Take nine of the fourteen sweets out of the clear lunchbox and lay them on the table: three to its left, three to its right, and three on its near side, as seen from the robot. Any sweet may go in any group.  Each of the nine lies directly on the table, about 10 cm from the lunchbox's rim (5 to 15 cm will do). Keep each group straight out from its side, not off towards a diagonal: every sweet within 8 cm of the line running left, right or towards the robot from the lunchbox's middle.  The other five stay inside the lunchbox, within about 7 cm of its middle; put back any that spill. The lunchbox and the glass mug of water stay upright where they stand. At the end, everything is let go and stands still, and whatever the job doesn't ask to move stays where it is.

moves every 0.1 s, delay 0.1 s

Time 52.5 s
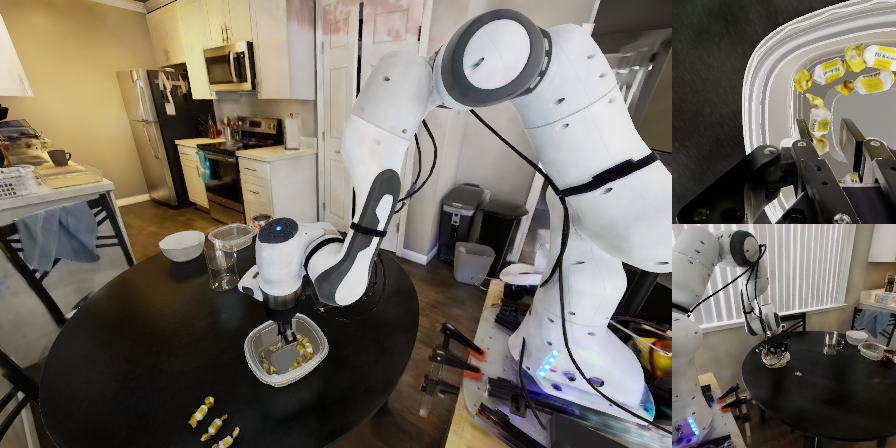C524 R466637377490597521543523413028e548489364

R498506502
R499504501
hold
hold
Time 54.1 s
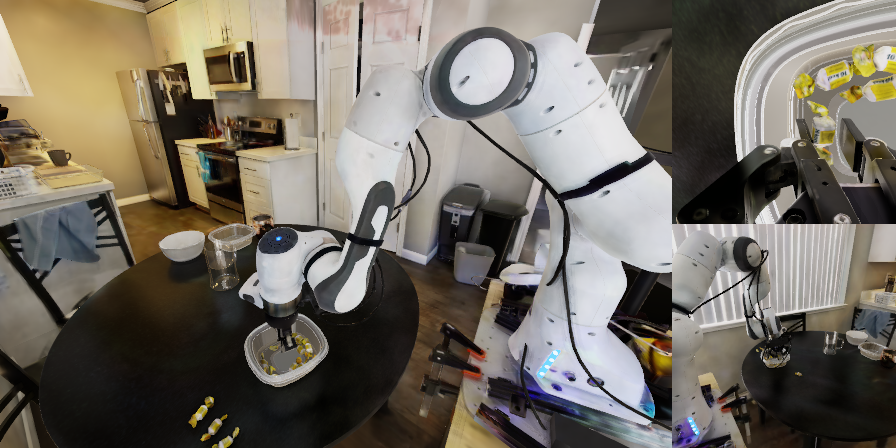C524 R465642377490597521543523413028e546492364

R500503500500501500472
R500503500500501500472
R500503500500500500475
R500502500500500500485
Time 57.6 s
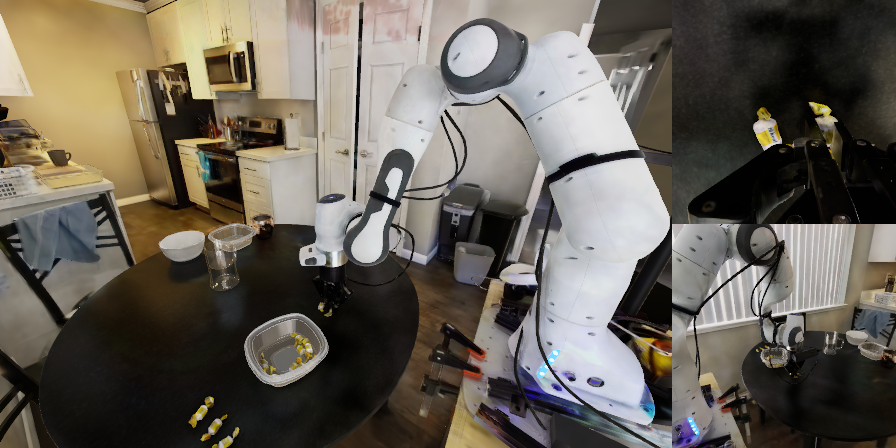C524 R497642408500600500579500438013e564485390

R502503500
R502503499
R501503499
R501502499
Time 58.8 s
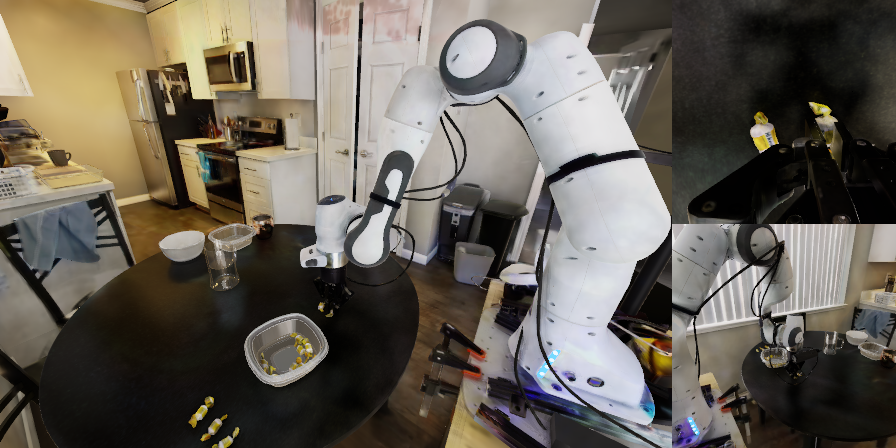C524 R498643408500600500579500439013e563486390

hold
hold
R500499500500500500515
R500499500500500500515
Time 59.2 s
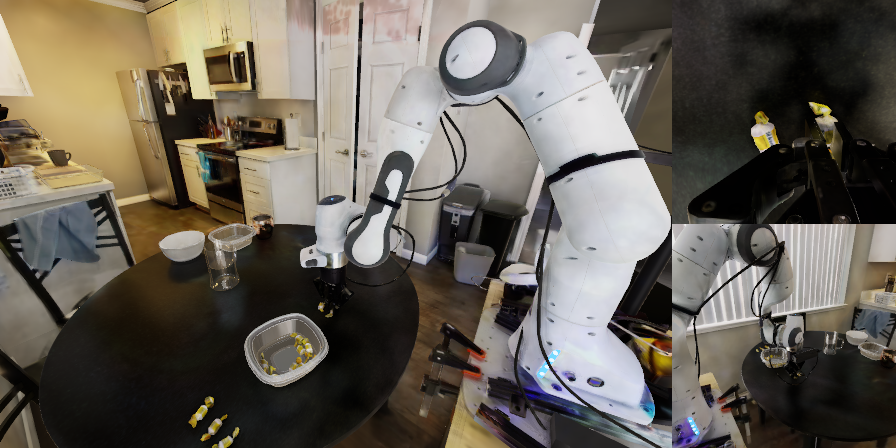C524 R498643408500600500579500439017e563486390

R500498500500500500515
R500498500500500500507
R504484497
R508470495
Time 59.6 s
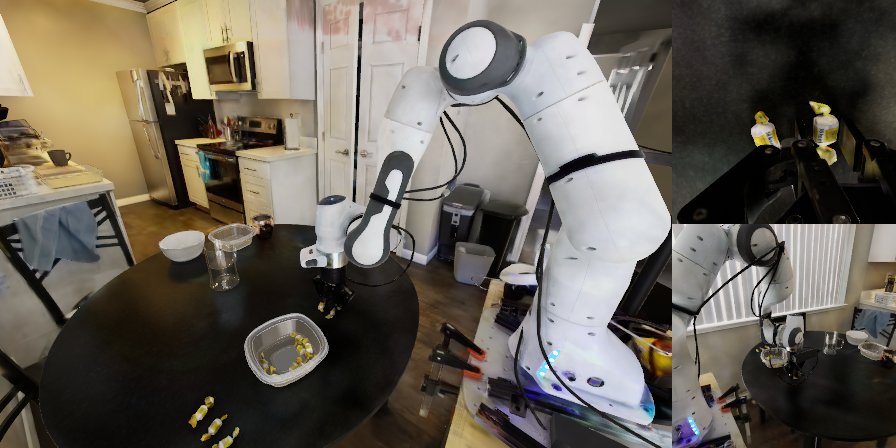C524 R498642408500600500579500439028e564485389

R501450487500496501500
R494434478500492502500
R482437464501483504500
R473447452503476505500
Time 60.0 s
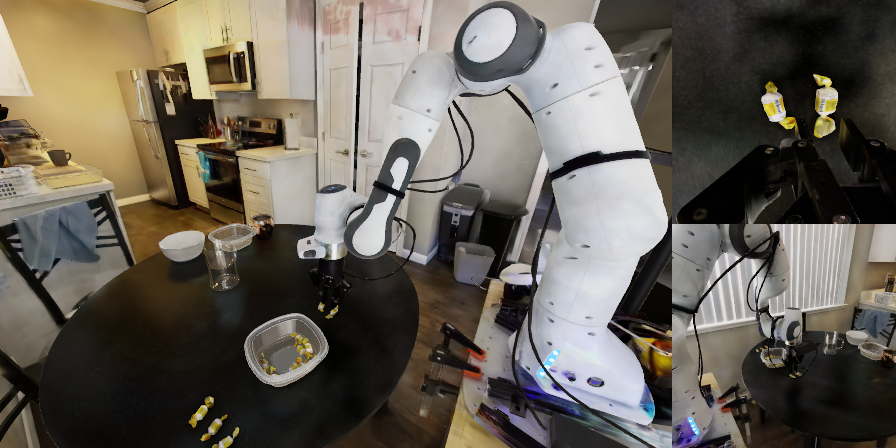C524 R491628403493600501585506448028e568479385

R467466443503471506500
R462480440503469507500
R456491441503468508500
R451497443504467510500
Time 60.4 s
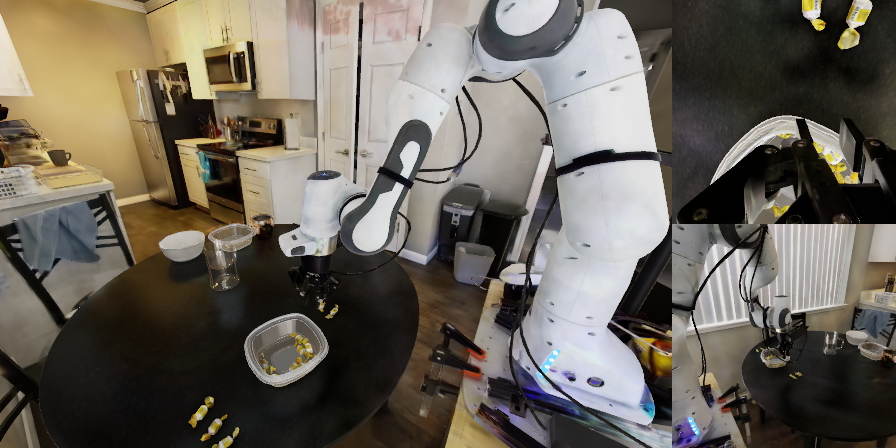C524 R479621384484599502596516478028e568476379

R446508447503471509500
R443517449502475508500
R452526465501484505500
R461532479500491502500
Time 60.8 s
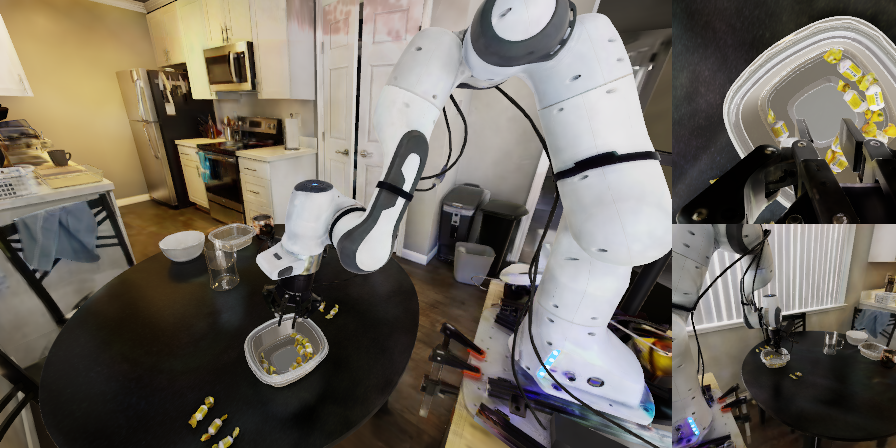C524 R466624368477597499597523502028e561481376

R472530493500496501500
R479525500
R485515503
R489507503
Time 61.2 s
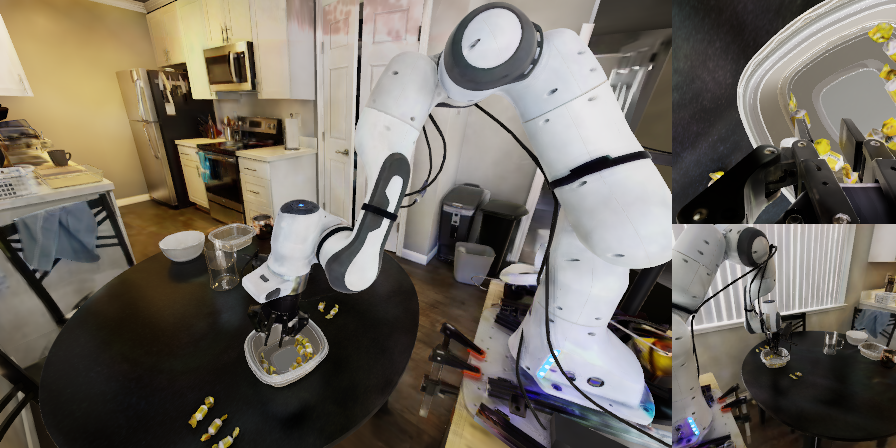C524 R462631367477597498597523505028e555486377

R491502502
R492499502
R493499501
R494500501
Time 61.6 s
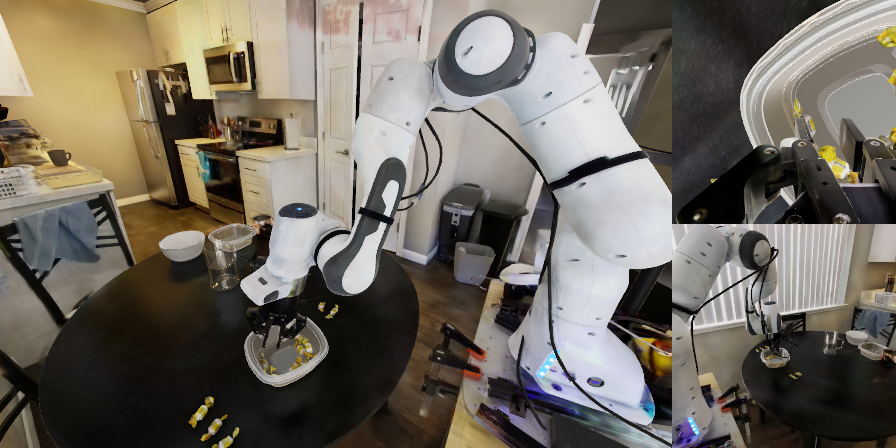C524 R460631367476597499597524505028e553488377

R496504501
R497507501
R499507500
R500505500
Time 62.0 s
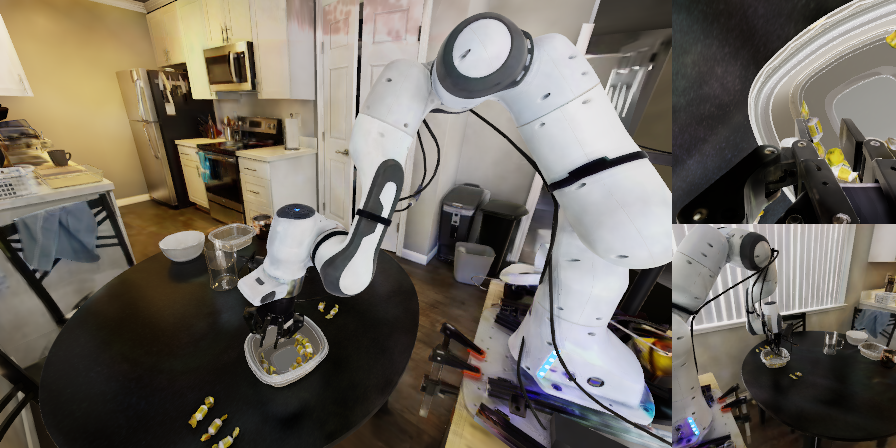C524 R459633368476597499597524504028e553489377

R500502500
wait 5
R500503500
R499506500
R498508500
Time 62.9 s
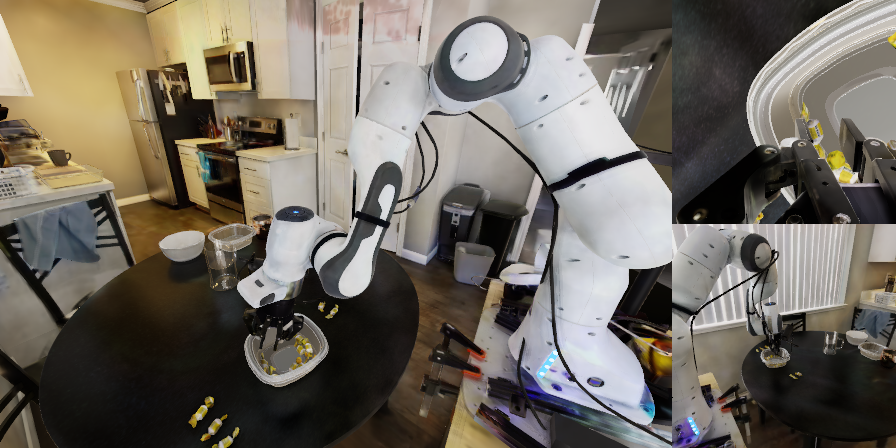C524 R459633368476597499597524504028e552490377

R496510499
R495511499
R494511499
R494511499
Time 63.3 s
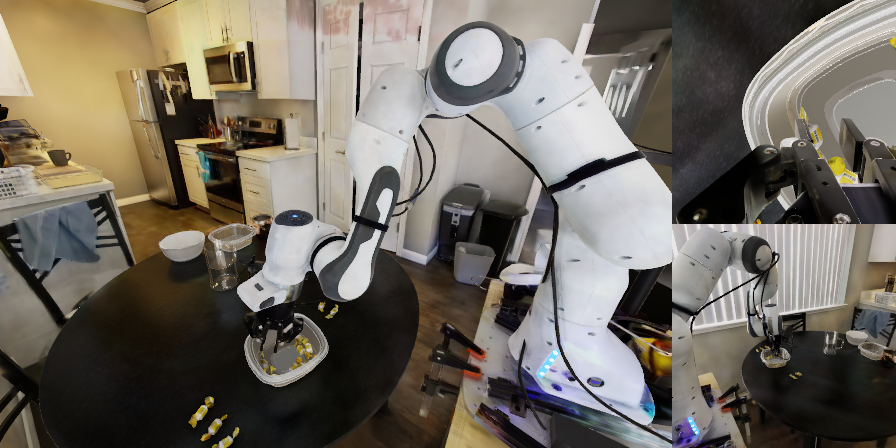C524 R459636368477597499597523504028e550491377

R494510499
R494510499
R495507499
R496505499
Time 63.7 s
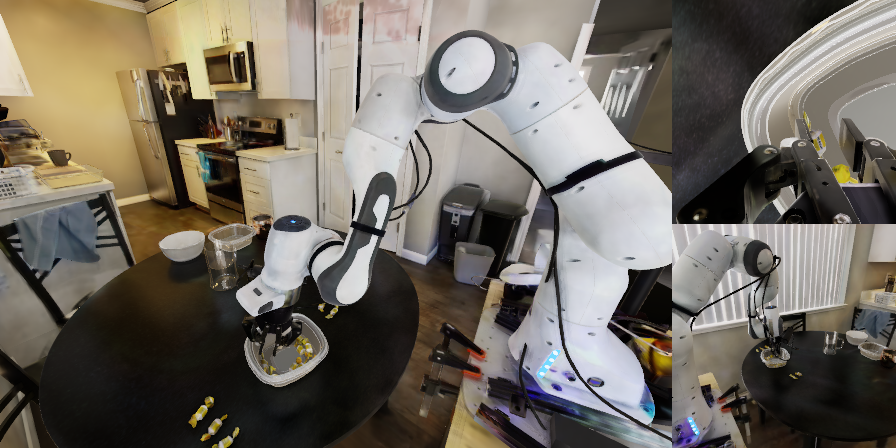C524 R458639368477597499597523504028e549493377

R497502499
R498501499
R498500499
R498500499
R498503499
R498506499
R498508499
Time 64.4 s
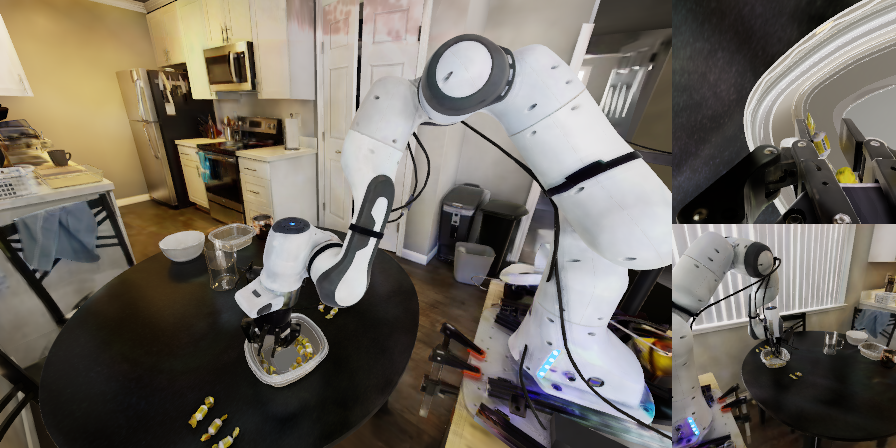C524 R457639368476597499597524504028e548495377

R499509500
R499508500
R500507500
R500505500
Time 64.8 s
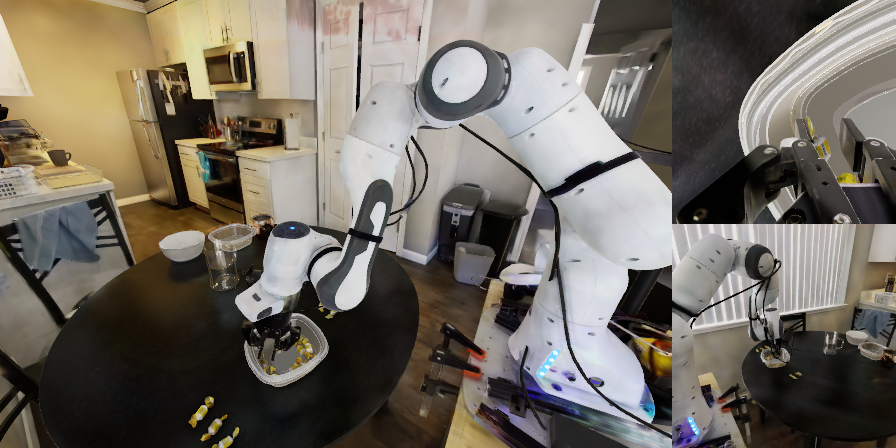C524 R457642368476597499597524504028e547496376

R499504500
R499502500
R500502500
R500503500500501500472
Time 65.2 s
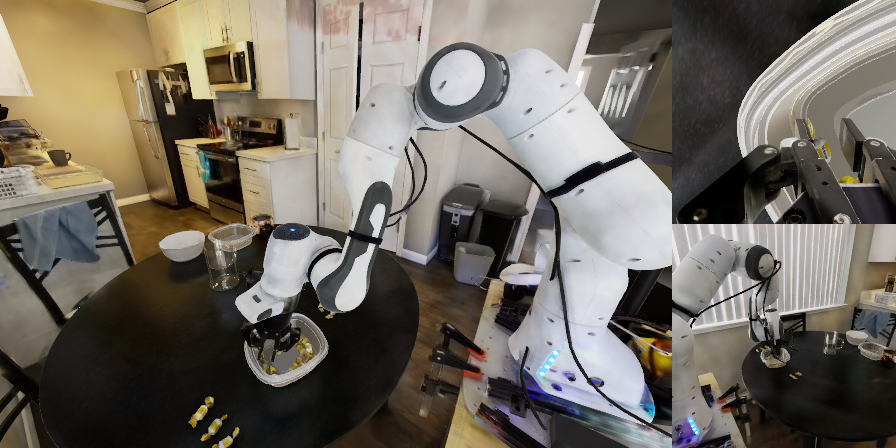C524 R457642368476597499597524504026e546497376

R500504500500501500472
R500503500500500500475
R500502499500500500485
R500501499500500500495
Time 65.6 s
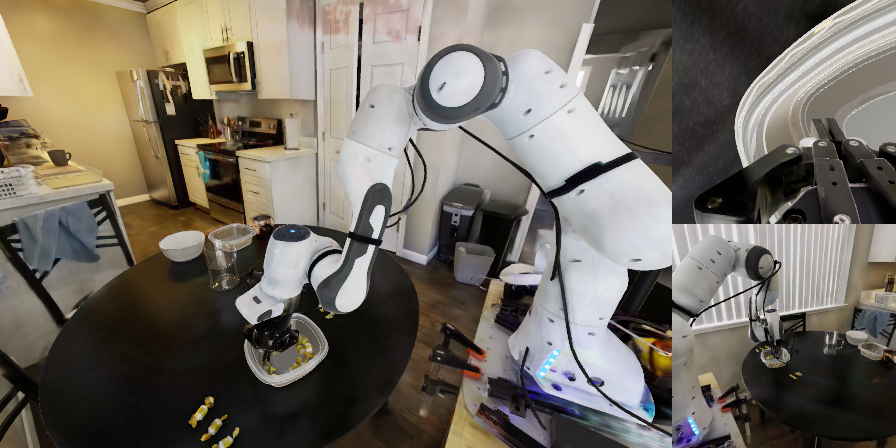C524 R457643368476597499597524504002e546497376

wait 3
R508486500
R516472500
R527450506500501498498
R538429512499503497498
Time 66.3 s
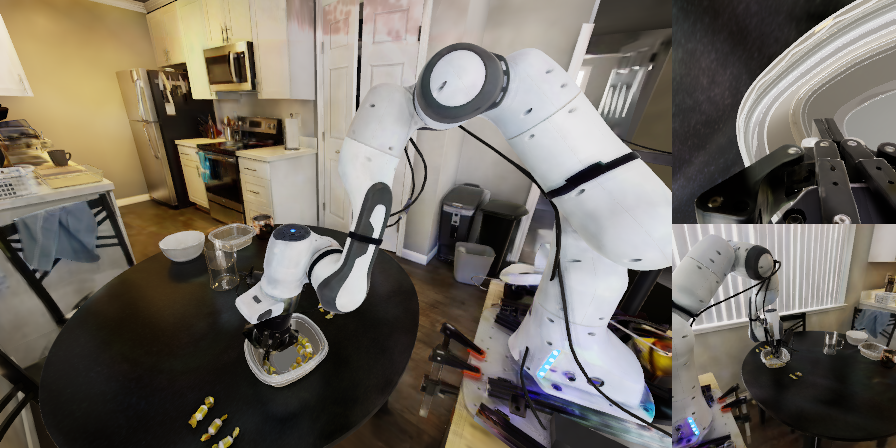C524 R457640367475597499597525503002e549493377

R555429529500506494498
R571437543501508490498
R583456551501509488498
R588472552500509487498
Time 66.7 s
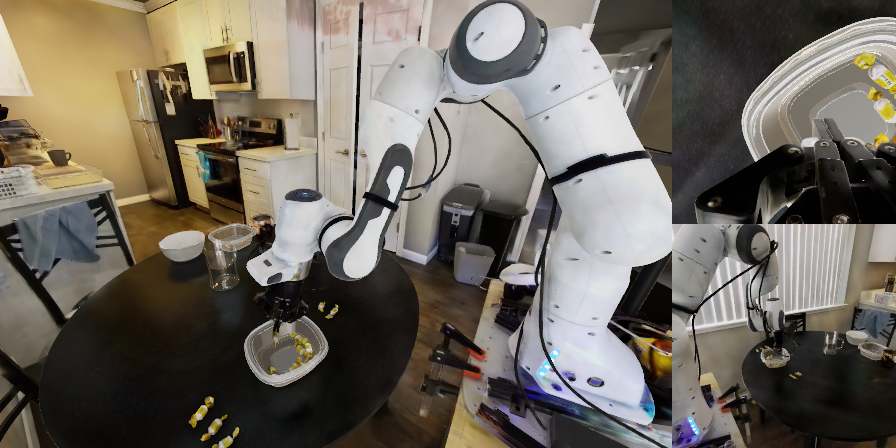C524 R471622380480598500598520492002e564481381

R588485551500509487498
R585492550499509487498
R581501548499509487498
R578507546499509487498
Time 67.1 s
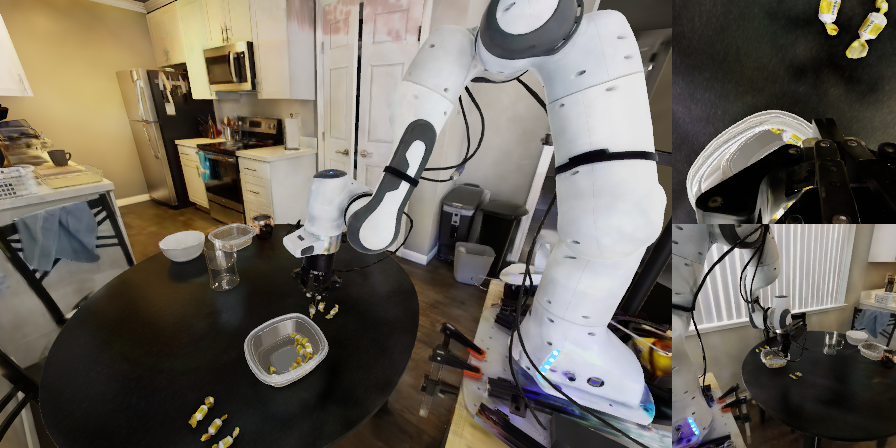C524 R492622398490600501598510481002e574475384

R566527537499507489498
R555544529499506490498
R536549515499503493498
R518549503498501496498
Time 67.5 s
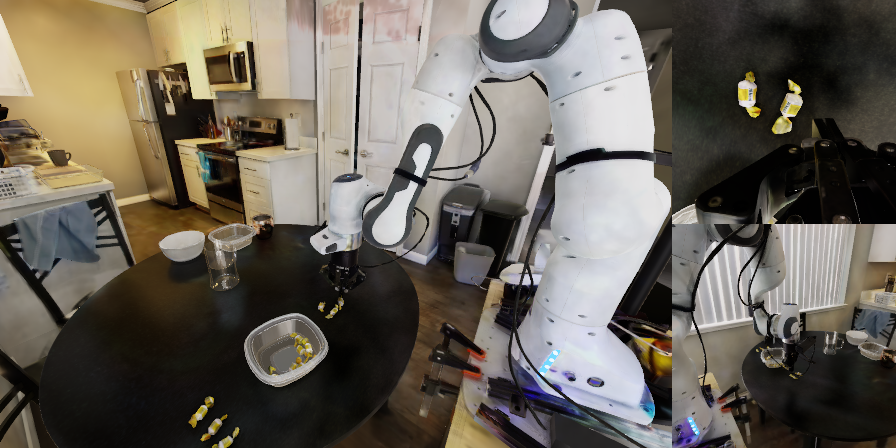C524 R507632408499600501597502474002e575476388

R505533497
R498517497
R496504499
R497497501
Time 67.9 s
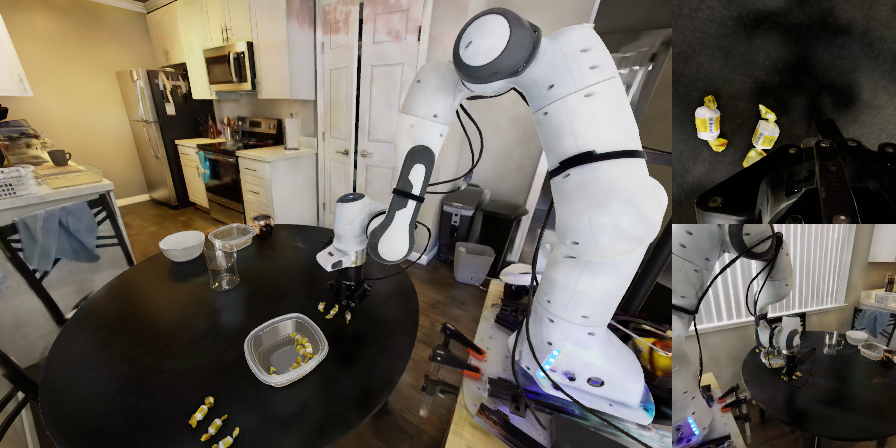C524 R508641407500600499596500474002e570482392

R499495501
R501496501
R503500500
R503503500
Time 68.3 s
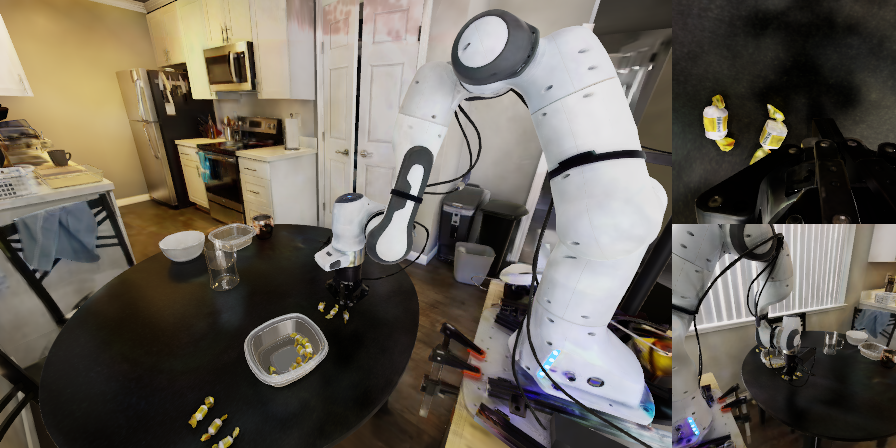C524 R508641407500600500597500474002e570482392

R503505500
R502506499
R501506498
R501505498
